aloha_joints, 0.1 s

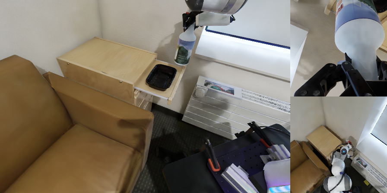R joints 35 20 -35 -127 25 175 -11, 677 -38 257, 53 -10 -84, 18 98 -1, 38. Camera 59 438 504, 65 -28 -71, -34 -94 6
[0.606, 0.344, -0.604, -2.216, 0.435, 3.058, -0.184, 0.43]

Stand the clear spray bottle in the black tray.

[0.700, 0.312, -0.650, -2.259, 0.406, 3.085, -0.144, 0.00]
